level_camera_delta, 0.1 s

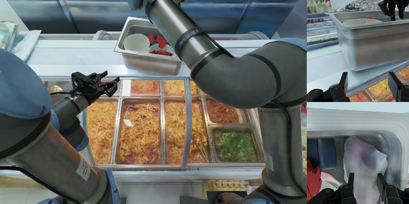R 130 535 662, 34 94 -6, 92 -34 -17, 36. L -179 558 446, 50 26 83, 86 0 -51, 61. Camera 665, 0 87 49, 100 0 0

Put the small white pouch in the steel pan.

R498476500500500500501 L500500500500500500501
